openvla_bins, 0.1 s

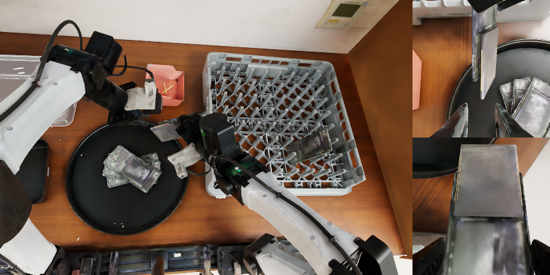R -48 -24 665, -49 -41 77, -45 -64 -62, 73. L -161 -50 644, 43 34 83, 0 93 -38, 25. Camera 760, 15 -39 -91

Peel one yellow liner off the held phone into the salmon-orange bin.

128 128 128 127 128 128 146 128 129 130 128 129 127 69
